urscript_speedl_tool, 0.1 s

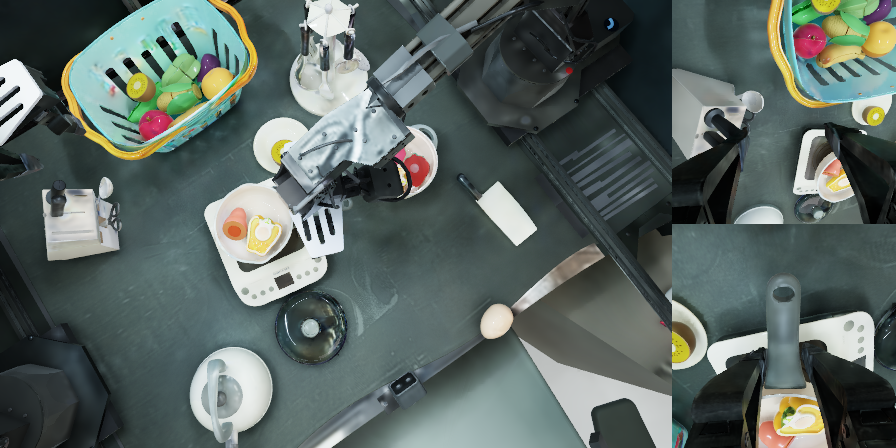R -33 632 124, -1 100 -1, 23 0 -97, 25. L -333 497 179, 8 97 22, 81 -19 55, 60. Camera 716, 1 99 17, 100 -1 0

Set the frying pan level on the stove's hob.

speedl(in_tool([-0.001, -0.002, 0.051, 0.00, 0.00, 0.00]), a=5) # right
rq_move(216) # right
speedl(in_tool([0.000, 0.000, 0.000, 0.00, 0.00, 0.00]), a=5) # left
rq_move(1) # left
